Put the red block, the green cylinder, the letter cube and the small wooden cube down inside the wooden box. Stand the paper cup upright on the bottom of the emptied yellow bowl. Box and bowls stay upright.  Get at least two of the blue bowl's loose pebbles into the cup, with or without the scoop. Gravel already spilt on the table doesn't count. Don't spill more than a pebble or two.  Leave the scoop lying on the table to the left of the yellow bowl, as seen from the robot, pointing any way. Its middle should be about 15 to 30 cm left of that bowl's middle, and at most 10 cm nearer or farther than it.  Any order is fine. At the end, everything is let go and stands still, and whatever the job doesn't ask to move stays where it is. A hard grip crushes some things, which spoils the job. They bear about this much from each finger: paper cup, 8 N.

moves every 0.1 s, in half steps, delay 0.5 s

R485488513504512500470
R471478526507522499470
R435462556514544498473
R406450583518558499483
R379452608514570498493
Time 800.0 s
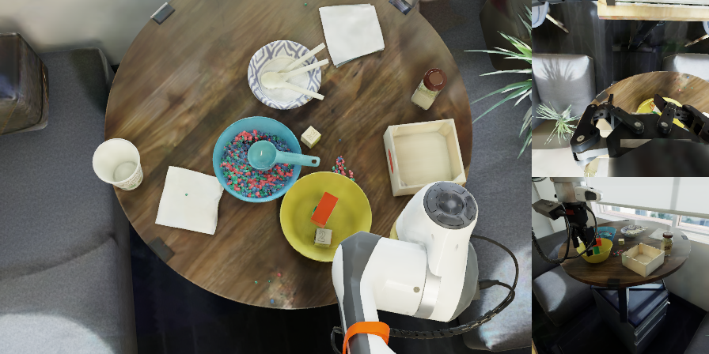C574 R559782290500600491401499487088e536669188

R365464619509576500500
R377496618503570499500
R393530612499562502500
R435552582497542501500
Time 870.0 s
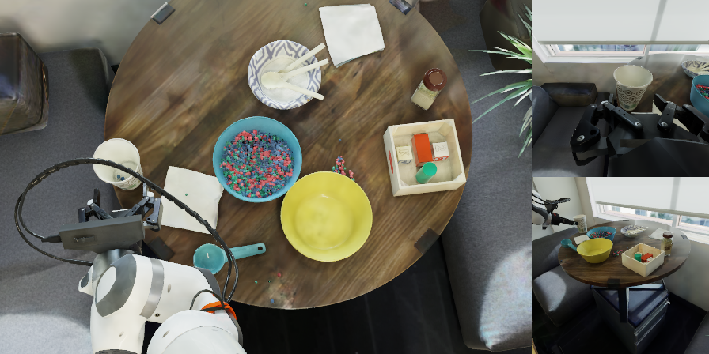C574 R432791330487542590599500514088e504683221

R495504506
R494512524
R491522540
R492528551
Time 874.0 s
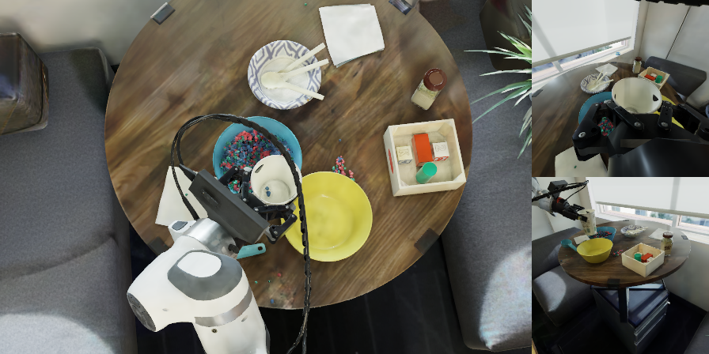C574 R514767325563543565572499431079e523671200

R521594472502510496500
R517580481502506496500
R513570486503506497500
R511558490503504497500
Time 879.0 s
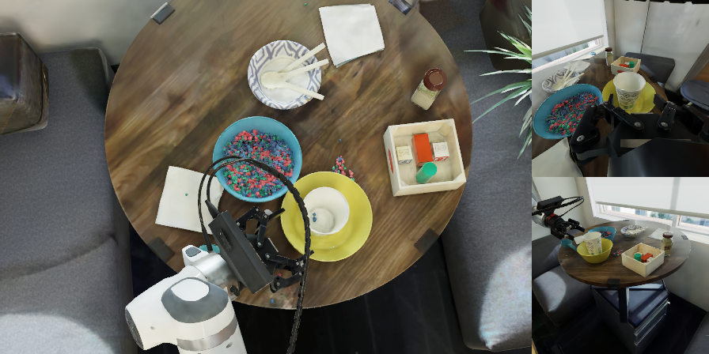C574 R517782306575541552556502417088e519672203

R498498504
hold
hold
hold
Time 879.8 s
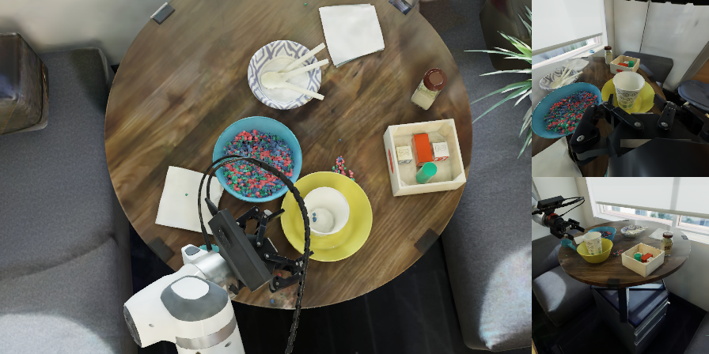C574 R517782306576542550556500417088e519672203

hold
hold
hold
hold
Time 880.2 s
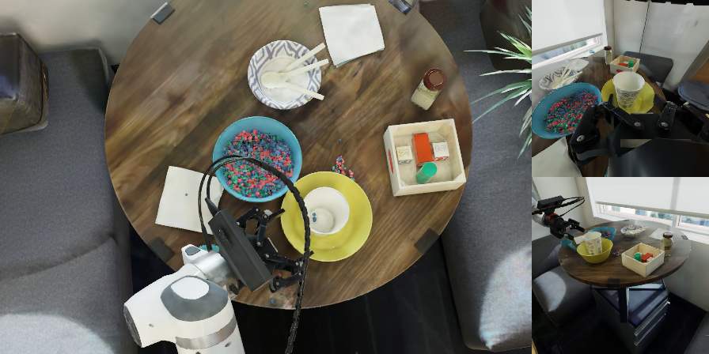C574 R517782306576542550555499417088e519672203

hold
hold
hold
hold
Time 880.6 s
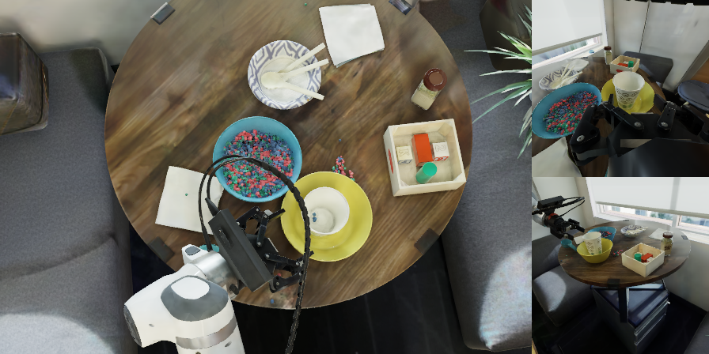C574 R517782306576542550555499417088e519672203

done
